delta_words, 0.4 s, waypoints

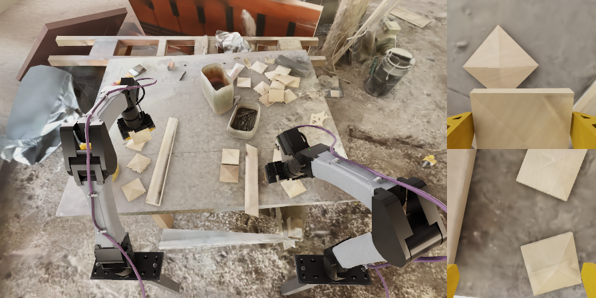R 193 759 409, -5 93 35, 98 -1 18, 91. L -344 756 591, -10 98 17, 88 1 47, 68. Camera 843, -2 83 56, 100 2 0

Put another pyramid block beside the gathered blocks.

R right 50 down 30 near 15 ccw 14 open 1 L right 141 up 20 near 23 tipaway 4 cw 18 tipright 1 close 12
